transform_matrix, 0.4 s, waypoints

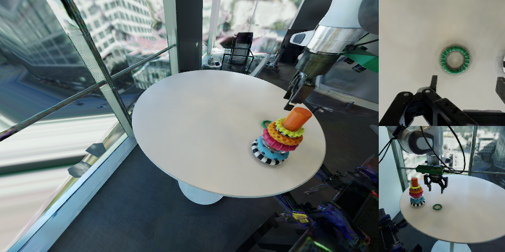R 488 -18 127, -2 -1 -100, -53 85 0, 76. Camera 346 470 378, 60 -34 -72, -48 -88 1
matrix: -0.846 -0.532 -0.023 0.488 -0.532 0.847 -0.014 -0.018 0.027 0.000 -1.000 0.127; gripper: 0.076

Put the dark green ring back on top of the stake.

matrix: -0.834 -0.552 -0.004 0.495 -0.552 0.834 0.002 -0.019 0.002 0.004 -1.000 0.028; gripper: 0.077
